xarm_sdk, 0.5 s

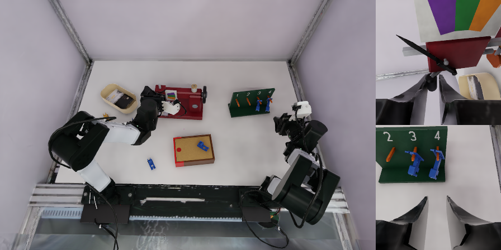R 305 -392 116, 96 13 -25, 14 -99 0, 24. L 407 166 165, 98 -5 -17, -17 1 -99, 14. Camera -147 -22 874, 48 2 -88, 2 -100 -1
right.set_servo_cartesian([304.8, -391.6, 115.6, 179.7, -75.2, 8.0])
right.set_gripper_position(246)
left.set_servo_cartesian([406.8, 165.9, 165.4, -99.5, 0.0, -93.2])
left.set_gripper_position(142)

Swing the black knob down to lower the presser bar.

right.set_servo_cartesian([304.9, -391.6, 115.7, 179.9, -75.2, 8.0])
right.set_gripper_position(243)
left.set_servo_cartesian([389.2, 166.5, 137.1, -100.2, 0.2, -93.2])
left.set_gripper_position(94)
